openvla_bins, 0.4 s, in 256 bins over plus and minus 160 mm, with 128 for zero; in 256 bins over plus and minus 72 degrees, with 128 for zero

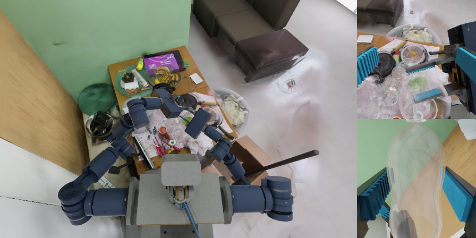R 19 -44 1077, -76 -57 31, -53 82 21, 46. L 20 -87 1003, 67 -8 74, 54 73 -41, 79. Camera 1288, 2 -49 -87

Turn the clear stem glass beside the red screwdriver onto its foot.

128 127 126 81 93 147 0 128 128 128 128 128 128 223
